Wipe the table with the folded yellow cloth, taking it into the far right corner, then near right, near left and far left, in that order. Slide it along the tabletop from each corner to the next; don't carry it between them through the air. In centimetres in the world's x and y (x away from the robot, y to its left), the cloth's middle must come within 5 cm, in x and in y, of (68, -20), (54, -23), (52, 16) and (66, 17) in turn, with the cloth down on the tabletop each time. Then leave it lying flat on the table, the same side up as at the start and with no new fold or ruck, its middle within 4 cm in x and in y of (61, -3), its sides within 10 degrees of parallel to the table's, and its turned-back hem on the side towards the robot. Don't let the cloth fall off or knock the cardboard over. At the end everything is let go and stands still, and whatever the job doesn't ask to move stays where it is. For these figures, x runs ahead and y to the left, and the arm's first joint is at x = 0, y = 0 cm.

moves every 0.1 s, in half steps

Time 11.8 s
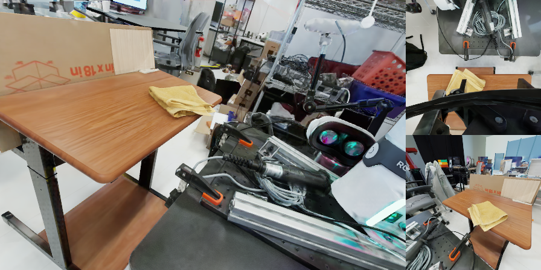C531 R527483370515599492461499408088e616398311

R491524512502506502473
R482546525502510502473
R476570536503516503476
R472586545503520503485
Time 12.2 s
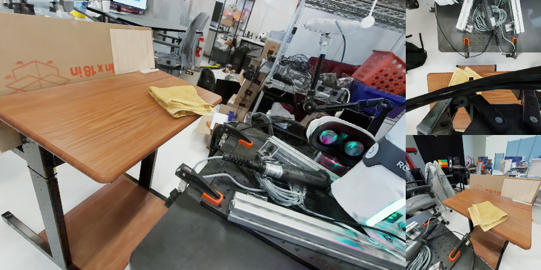C531 R524488373513599493457500409063e614398312

R471592549503522505495
R478566536502516502500
R478564534502516502500
R474564535501518504500
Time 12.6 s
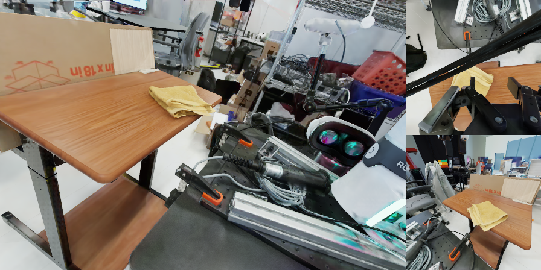C531 R521499379512599494451500413061e607397317

R471574541503522507500
R479558532501518504500
R479564532501518504500
R474568535501520504500
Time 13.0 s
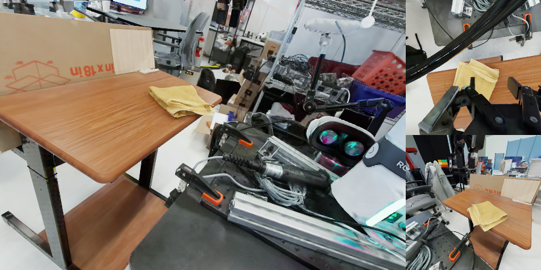C531 R517509384510599494445501417061e600397321

R469576540503522507500
R477560530501518504500
R477564532501518504500
R474568535501518504500
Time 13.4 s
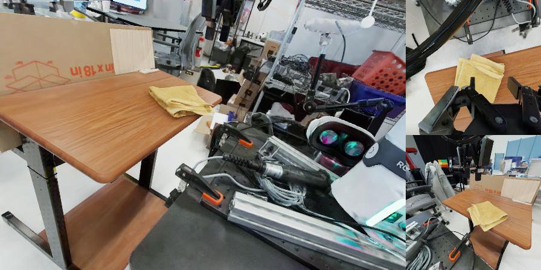C531 R514519388507600495439501421061e593398326

R468574542503522507500
R476558534501518504500
R473562537501518504500
R468566542501518504500
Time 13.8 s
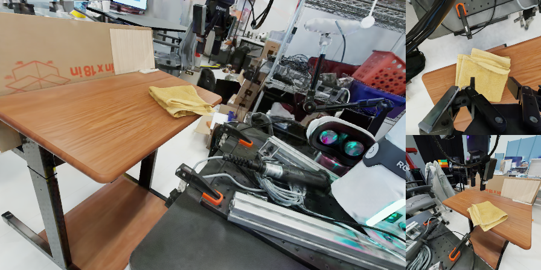C531 R511528393505600496433500426061e586400331

R463574547501520506500
R471558539501518504500
R470564543502518502500
R468566544501520504500
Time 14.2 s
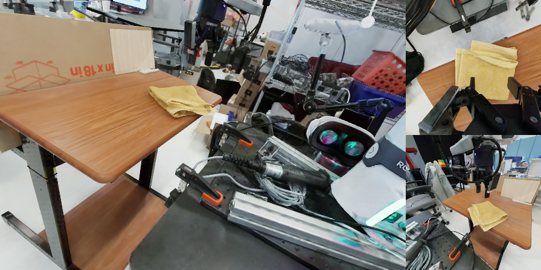C531 R508538398503600497428500431061e579404336

R463570547501520504500
R471560541501518504500
R473556537502516502500
R474548533502514502500
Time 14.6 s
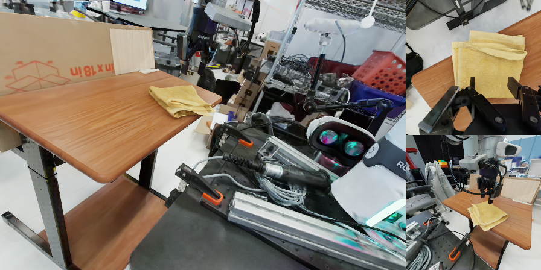C531 R505547403501600498423499436061e572408341

R477540532502514502500
R478534528502512502500
R482530525502510502500
R486522519500508502500
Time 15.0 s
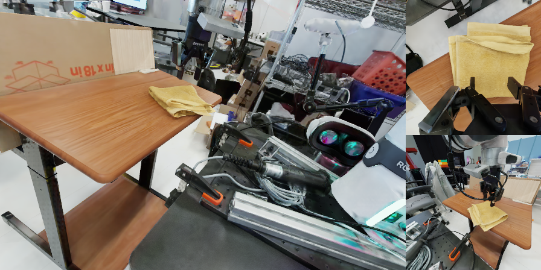C531 R502552405500600499421499438061e568411344

R488518518500508502500
R488516518500508502500
R488516518501508504500
R488518518501510504500
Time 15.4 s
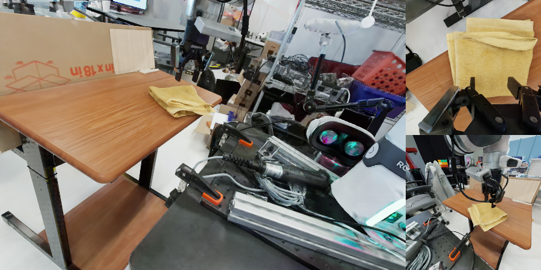C531 R501554407499600499420499440061e566413346

R489518514500508502500
R491512512500508502500
R492508510
R492504508
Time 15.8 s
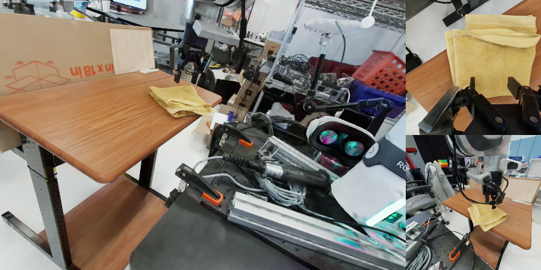C531 R501556408499600499419499441061e565414347

R492502507
R494500507
R495500505
R495502505
R497502503
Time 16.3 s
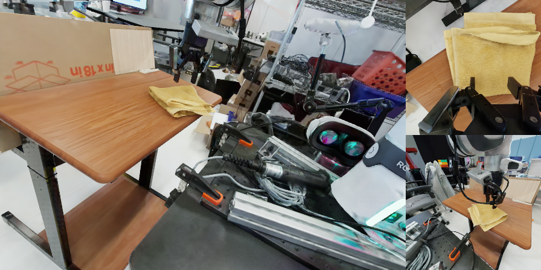C531 R500556408498600499418498443061e565414347

hold
hold
hold
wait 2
R504528499500496500500
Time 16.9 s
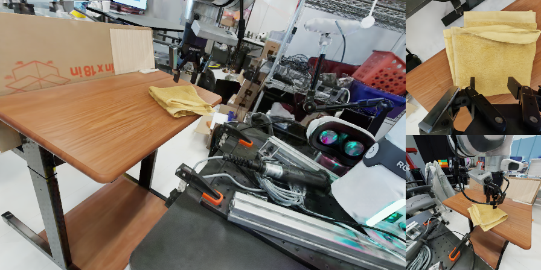C531 R500556409498600499418498443061e564415347

R512558501
R512570501
R512572501
R508556500500494500500
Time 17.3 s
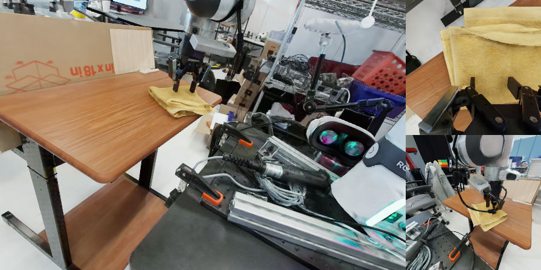C531 R502565409499600499417498444061e562418350

R504538501500492500500
R483520521500482500500
R467518540498472500500
R450518561498462500500
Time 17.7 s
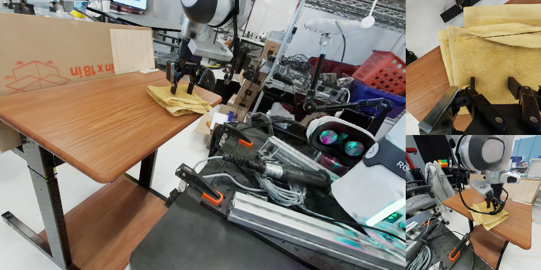C531 R499567412497600500421498439061e560421352

R443518572497454497500
R456518560497462495500
R455518564499460496500
R451518565499456496500
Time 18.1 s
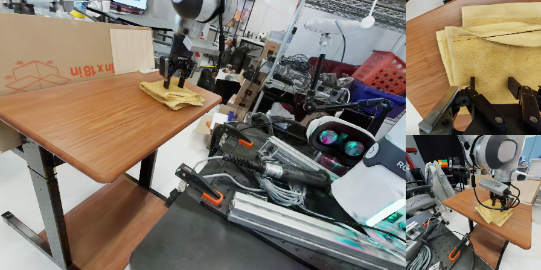C531 R491567421496600499432497427061e557426358

R462518553499462496500
R456518560499460494500
R453518565499456494500
R462516553499462494500
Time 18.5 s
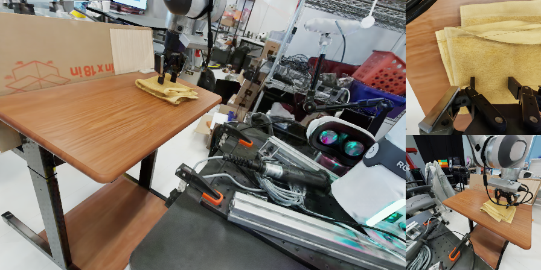C531 R484567428497600499445498417061e555433362

R456518560499462496500
R453518565499460494500
R461518555499466494500
R466518562499476494500
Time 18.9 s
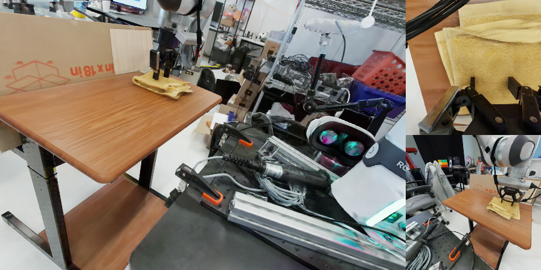C531 R477567436497600499456498410061e553440366

R473518566499484496500
R509516551499488496500
R546514535499488496500
R580514507499490494500
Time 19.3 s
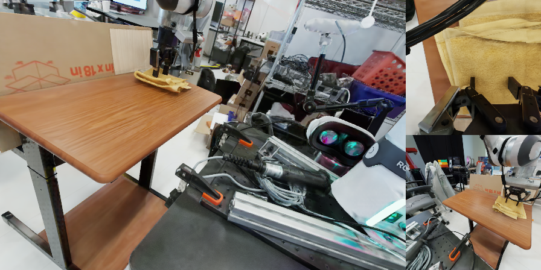C531 R477567444496600499458497409061e553444369

R601514487499490494500
R615512470499490494500
R598510464499490494500
R606510456497490493500
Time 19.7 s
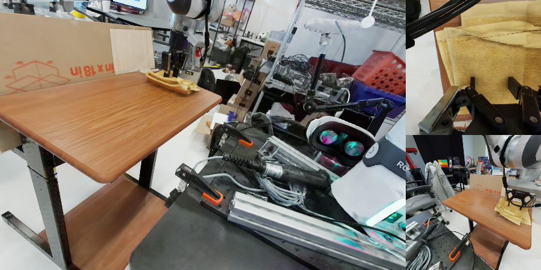C531 R487568444496600499458498409061e557439370

R611510451497490493500
R620510446497490493500
R600508452497490493500
R597508441497490495500
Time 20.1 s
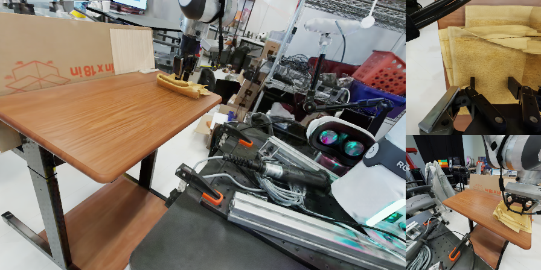C531 R498568441497600499459498409061e561433368

R594506435499490496500
R572506413499492496500
R554506395497492495500
R526506381497492495500
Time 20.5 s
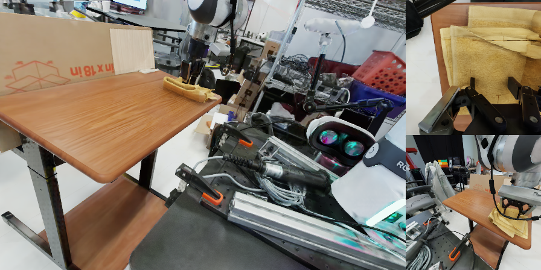C531 R504568434497600499460498409061e564428366

R503504376497492495500
R486504374499494496500
R493504402499496496500
R490504406
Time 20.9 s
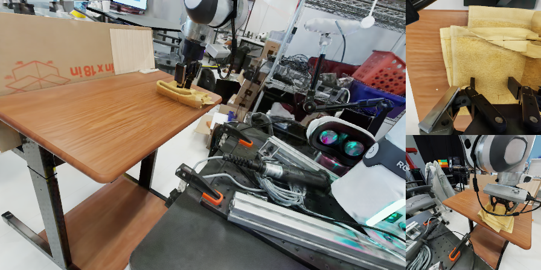C531 R500568420497600498462497408061e563424360

R489504408
R495504419
R490504414
R489504412
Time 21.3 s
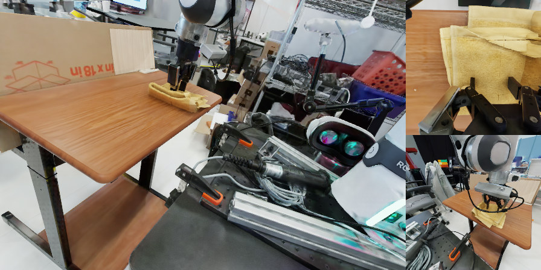C531 R496568411497600498461497408061e561422357

R484504402
R480504395
R480504393
R480504393
